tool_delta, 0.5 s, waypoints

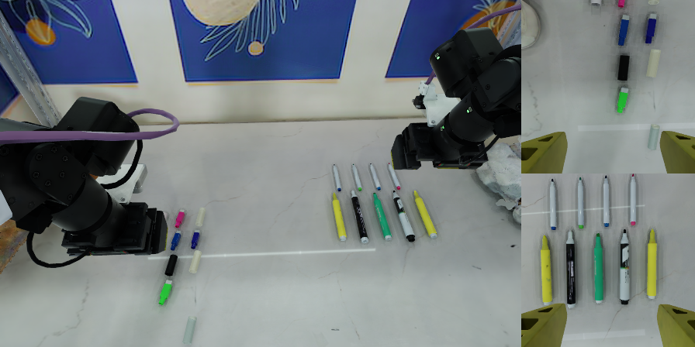R 281 380 380, 3 92 40, 100 -3 -2, 59. L -194 403 236, 0 97 26, 100 -1 2, 60. Camera 560, 0 73 68, 100 0 0

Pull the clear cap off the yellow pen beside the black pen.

R508500487504505496501 L514490482501512500501
